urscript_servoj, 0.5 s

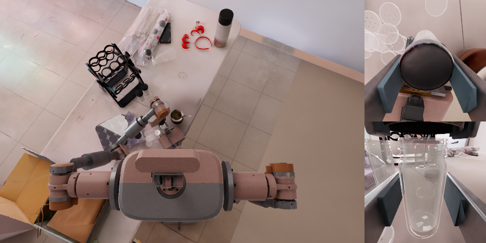R joints 98 -100 -133 -52 25 -26 -23, 395 101 55, 83 55 -5, 55 -83 0, 39. L joints -108 -104 141 -95 -7 117 -101, 393 99 108, -1 -1 -100, 71 -70 0, 44. Camera -43 -42 1355, 33 1 -94, 1 -100 -1
servoj([1.7078, -1.7394, -2.3172, -0.9038, 0.4301, -0.4471, -0.4081]) # right
rq_move(128) # right
servoj([-1.8917, -1.8229, 2.4611, -1.6645, -0.1238, 2.0494, -1.7625]) # left
rq_move(113) # left

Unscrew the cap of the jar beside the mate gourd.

rq_move(255) # right
servoj([-2.0395, -1.8438, 2.4081, -1.5649, -0.2137, 2.0666, -1.8961]) # left
rq_move(255) # left
